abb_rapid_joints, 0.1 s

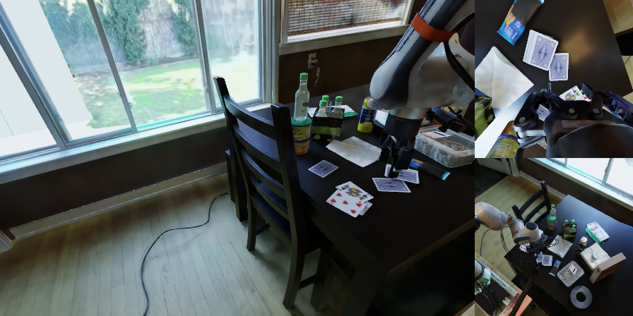R joints -7 12 -18 -145 9 156 -87, 411 -205 74, -1 1 -100, -80 60 1, 78. Camera 103 396 492, 77 -33 -55, -44 -90 -7
MoveAbsJ [-7.3,11.8,-17.9,-144.8,8.9,155.9,-86.7], vmax, fine, tool0;
g_MoveTo 77.8;

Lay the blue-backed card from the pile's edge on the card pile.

MoveAbsJ [-10.3,17.3,-15.0,-142.2,13.0,159.2,-93.0], vmax, fine, tool0;
g_MoveTo 78.0;
